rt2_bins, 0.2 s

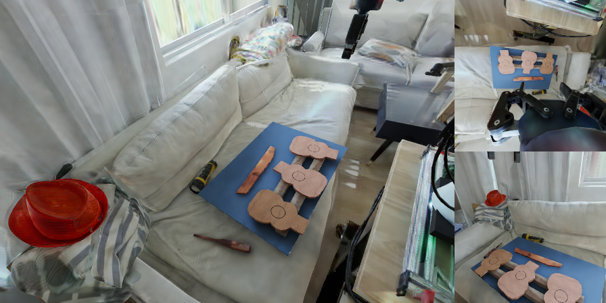R 396 -159 618, 0 16 -99, -11 98 16, 89. Camera 261 548 856, 49 -54 -68, -78 -62 -7

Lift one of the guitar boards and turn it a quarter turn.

0 126 119 108 126 128 129 0
